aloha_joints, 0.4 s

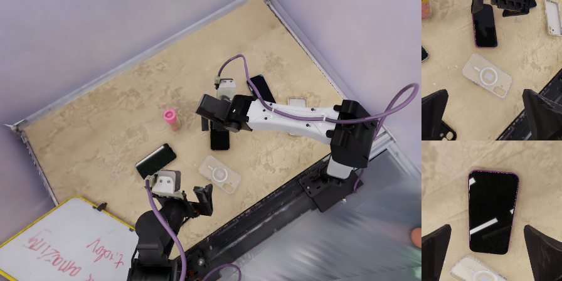R joints 36 112 82 -44 19 63, 351 -85 64, 39 -12 -91, -48 -87 -9, 90. L joints -33 52 45 -24 15 -14, 215 101 215, 53 -67 -52, -59 -73 35, 90. Camera 185 62 837, 17 -11 -98, -54 -84 0
[-0.578, 0.901, 0.777, -0.425, 0.266, -0.249, 1.00, 0.631, 1.952, 1.435, -0.770, 0.338, 1.092, 1.00]

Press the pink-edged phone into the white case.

[-0.578, 0.901, 0.777, -0.425, 0.266, -0.249, 1.00, 0.618, 2.027, 1.485, -0.793, 0.328, 1.131, 1.00]
